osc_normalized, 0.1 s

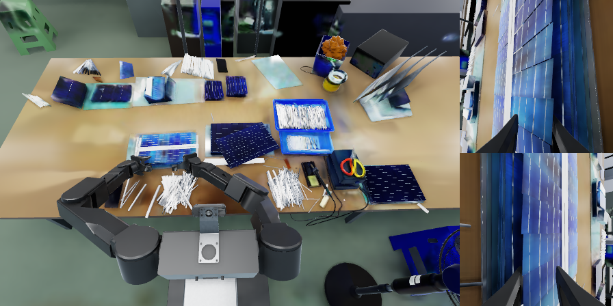R 552 166 57, 68 47 -56, 61 5 79, 31. L 548 360 53, 69 -53 -50, -61 -5 -79, 30. Camera -132 -44 1197, 53 -2 -85, -2 -100 1

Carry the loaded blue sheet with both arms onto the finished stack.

[-0.009, -0.003, -0.004, -0.004, 0.049, -0.013, 0.34, -0.006, 0.006, 0.003, -0.005, 0.039, 0.005, 0.34]
